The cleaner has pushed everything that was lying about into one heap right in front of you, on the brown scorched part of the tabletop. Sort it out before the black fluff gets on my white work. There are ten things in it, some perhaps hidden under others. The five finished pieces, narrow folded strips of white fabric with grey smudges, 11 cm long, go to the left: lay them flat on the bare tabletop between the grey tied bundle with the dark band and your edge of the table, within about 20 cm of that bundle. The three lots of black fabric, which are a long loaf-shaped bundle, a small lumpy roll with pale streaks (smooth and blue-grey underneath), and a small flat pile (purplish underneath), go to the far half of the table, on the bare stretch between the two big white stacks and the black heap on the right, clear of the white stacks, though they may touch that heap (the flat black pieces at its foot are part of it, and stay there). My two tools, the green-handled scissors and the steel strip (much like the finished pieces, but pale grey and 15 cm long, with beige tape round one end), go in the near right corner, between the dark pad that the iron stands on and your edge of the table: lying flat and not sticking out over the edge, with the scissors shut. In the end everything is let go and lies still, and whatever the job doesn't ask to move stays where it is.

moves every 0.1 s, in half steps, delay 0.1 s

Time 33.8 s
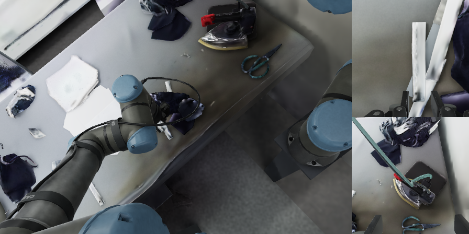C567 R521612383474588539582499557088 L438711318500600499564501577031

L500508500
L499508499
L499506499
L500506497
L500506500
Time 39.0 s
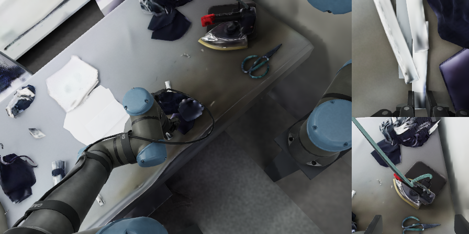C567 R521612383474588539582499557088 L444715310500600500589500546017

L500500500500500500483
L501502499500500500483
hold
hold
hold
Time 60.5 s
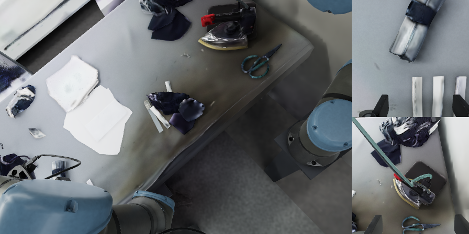C567 R521612383474588539582499557088 L354702257500600500577500564087

hold
hold
L501500504500504500500
L504498518500514500500
L510494540500528500500
L518490563501544501500
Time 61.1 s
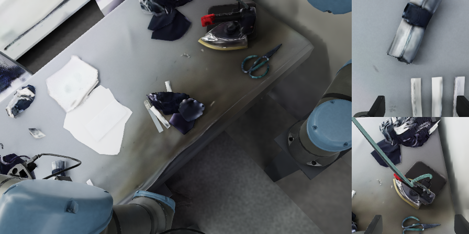C567 R521612383474588539582499557088 L355702260500600500582500558087

L529486580501558501500
L539484599500570500500
L551480612500580500500
L566478625500590500500
L583476631501598499500
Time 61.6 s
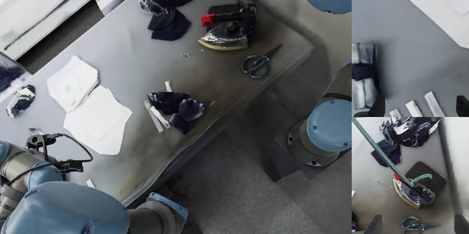C567 R521612383474588539582499557088 L364698282499600500600500505087

L598476635501604499500
L617474635500608500500
L634474632500610500500
L648472624500612500500
L660474613500612500500
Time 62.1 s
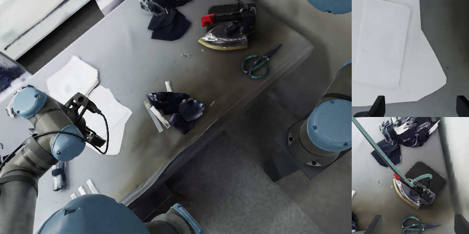C567 R521612383474588539582499557088 L391692313500600501570500428087

L670474601500610500500
L675476588500606500500
L675476571500602500500
L673478557500596500500
L663480541500588500500
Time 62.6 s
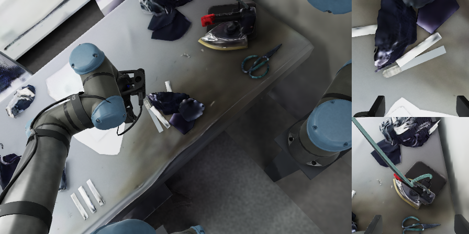C567 R521612383474588539582499557088 L430686332500600500493500400087

L649482529500578500500
L630484517500568500500
L609488510500554500500
L582492505500540500500
L551494501500524500500
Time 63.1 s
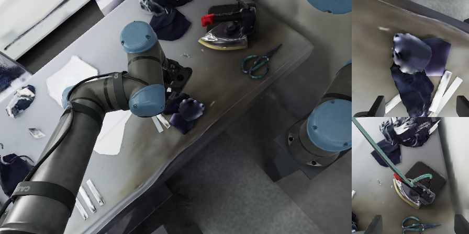C567 R521612383474588539582499557088 L458683336500600500446500416087

L523496501500512500500
L506500500
hold
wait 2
L509526497
L526582487
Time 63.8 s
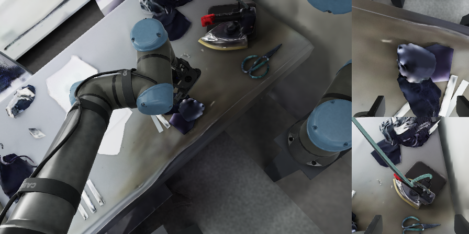C567 R521612383474588539582499557088 L461683336500600500442500419087

L542634471
L538624467
L520568478
L506518492
hold
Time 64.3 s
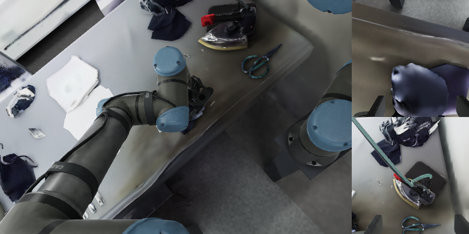C567 R521612383474588539582499557088 L467703332500600500442501419087

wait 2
L500526500
L500570500
L499588499
L500558497
L500518497
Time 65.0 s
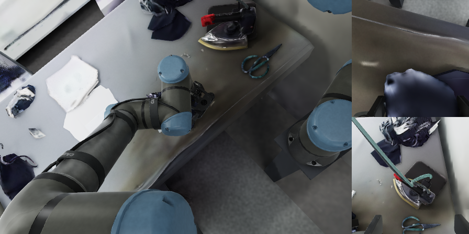C567 R521612383474588539582499557088 L467714332500600500442500419087

hold
hold
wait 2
L500500500500500500460
L500498500500500500460
L500498500500500500460
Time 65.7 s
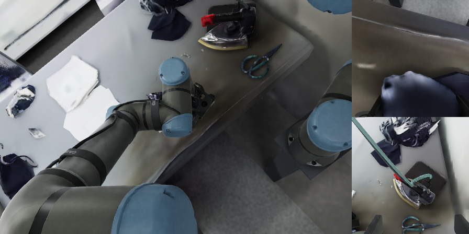C567 R521612383474588539582499557088 L467715331500600500442500419072

L500498500500500500460
L500500500500500500460
L500500500500500500460
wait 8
L500484503
L500444508
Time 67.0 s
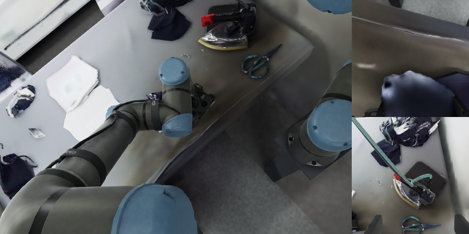C567 R521612383474588539582499557088 L467714331500600500442500419072

L500394508
L500362506
L500364497
L500402494
L500452494
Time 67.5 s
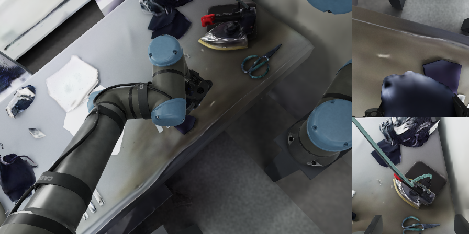C567 R521612383474588539582499557088 L467689332500600500442500419072

L500488500
hold
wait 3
L497500511501496499490
L483500543500484494490
L464502590499468487490
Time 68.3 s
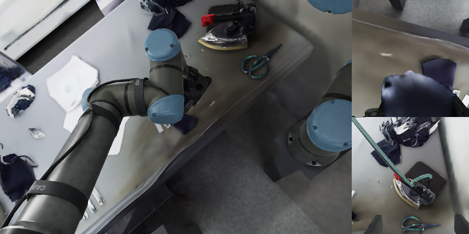C567 R521612383474588539582499557088 L466687334501600501444501417072

L436508636498452480490
L409516666498442474490
L378524688498432472490
L346534698495424469490
L318546695495418466490
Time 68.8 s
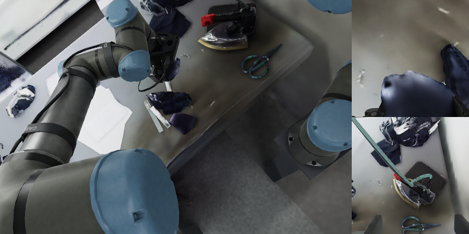C567 R521612383474588539582499557088 L444691371520598504488506401072

L296558680495418466490
L282564657497420465490
L280568629495426466490
L294566597497434467490
L321560568496446473490
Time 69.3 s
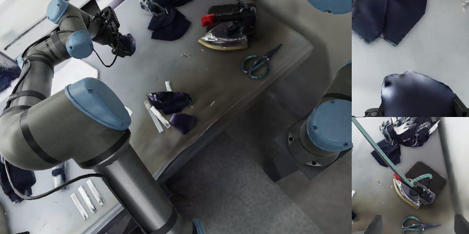C567 R521612383474588539582499557088 L397704406539590519548497412072

L360548542498458480490
L410532522499474487490
L460516507500488494490
L489504503
hold
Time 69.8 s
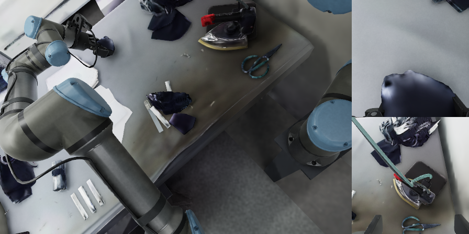C567 R521612383474588539582499557088 L378711411543586526564491423072

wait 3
L499504499
L499506499
L500508500
L500510500
L501508499
L501508499
L501506499
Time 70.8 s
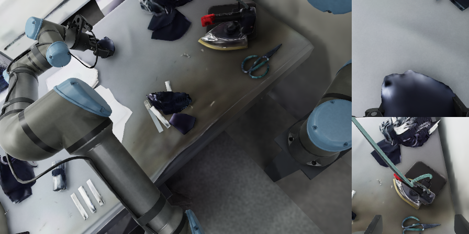C567 R521612383474588539582499557088 L378713411543586526564491423072

L500506500
L500504500500500500516
L500504500500500500516
L500502500499500499516
L500500500499500499510
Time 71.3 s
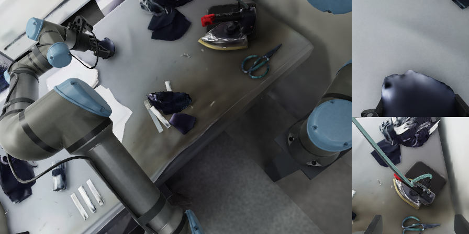C567 R521612383474588539582499557088 L377713411543586526564491423088

hold
hold
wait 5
L499494499
L494488497
L496490498
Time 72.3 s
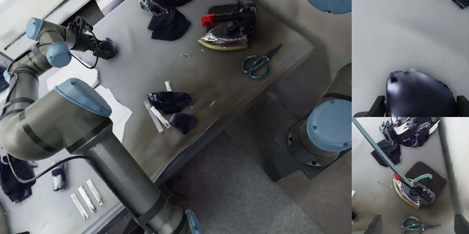C567 R521612383474588539582499557088 L377713411544586526564490424087

L497494500
hold
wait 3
L496470501
L483404502
L476344501
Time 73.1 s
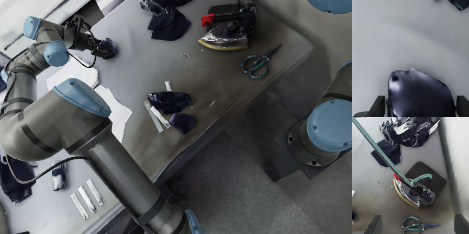C567 R521612383474588539582499557088 L376707411544586526564490424087

L477350497
L490420496
L496478498
hold
hold
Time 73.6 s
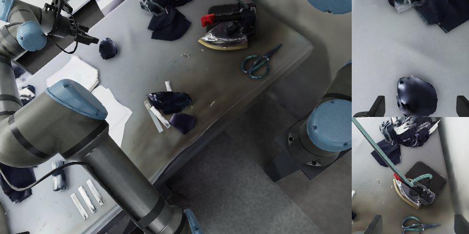C567 R521612383474588539582499557088 L373688411544586526564491424087

hold
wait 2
L507502496500504503500
L529496489500510506500
L563488476503520511500
L597476463504532516500
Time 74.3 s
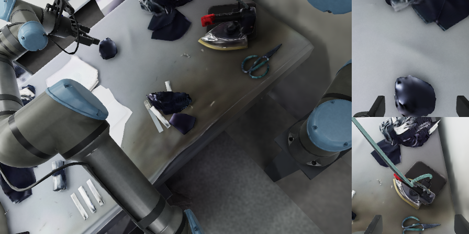C567 R521612383474588539582499557088 L378688409543587524560492420087

L622474442504542521500
L641472424505550526500
L655474402505556528500
L661476382505560528500
L661482361503564530500
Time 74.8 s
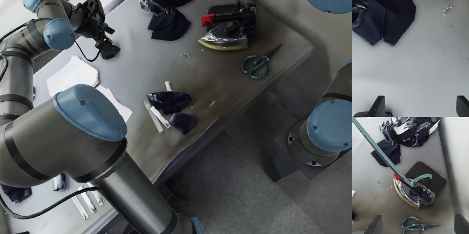C567 R521612383474588539582499557088 L409683390532594512525504403087

L654488345503566530500
L643494334503566530500
L627502329502564528500
L609508330502562526500
L590512340501558524500
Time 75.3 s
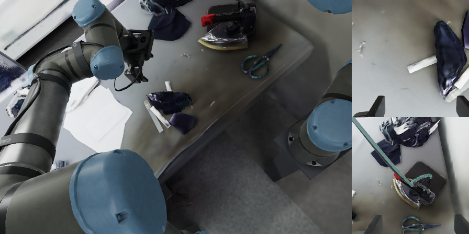C567 R521612383474588539582499557088 L440682353513599502473505404087

L572514355502550520500
L553516378501540518500
L536514405501530513500
L521508441500520508500
L511502473500508503500
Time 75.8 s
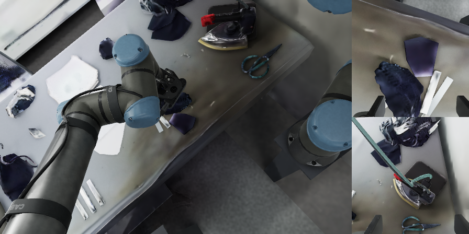C567 R521612383474588539582499557088 L452686327501600500445501417087

L503500494
hold
hold
hold
L506516500
L516560496
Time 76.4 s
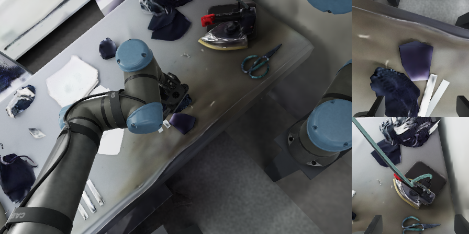C567 R521612383474588539582499557088 L452686327500600500444500417087

L529610489
L535640478
L535632470
L525594474
L513544485
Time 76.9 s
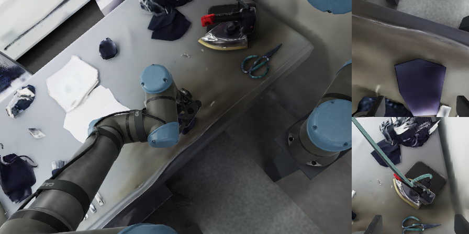C567 R521612383474588539582499557088 L459711322500600500444500417087

L503512497
hold
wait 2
L500502500500500500494
L500504500500500500494
L500506500500500500495
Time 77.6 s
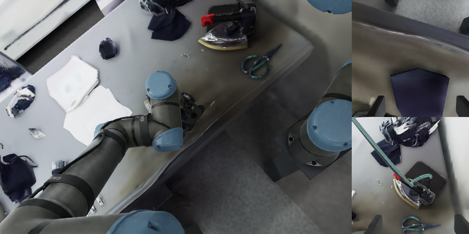C567 R521612383474588539582499557088 L459713322500600500444500417081

L501508499
L501506499
L500506500
L500506500
L499506499
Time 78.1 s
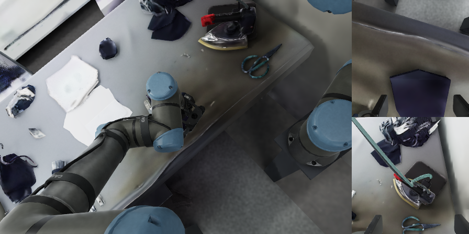C567 R521612383474588539582499557088 L459714322500600500444500417081

L499506499
L500506500
L499506501
L500506500
L500504500
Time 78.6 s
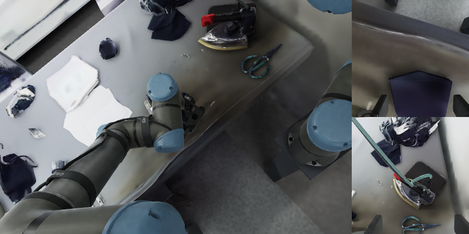C567 R521612383474588539582499557088 L459716322500600500444500417081

L500504500500500500460
L500502500500500500460
L500500500500500500460
L499500499500500500460
L499500499500500500460
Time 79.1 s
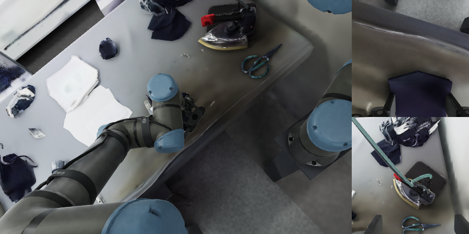C567 R521612383474588539582499557088 L459716322500600500444500417063

L499500499500500500460
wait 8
L501486504
L500448508
L498396516
L498356513
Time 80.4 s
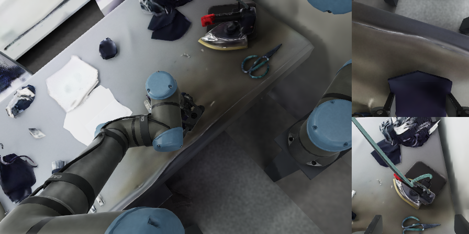C567 R521612383474588539582499557088 L459708322500600500444500417063

L500342503
L502356493
L502398490
L502450496
L501486499
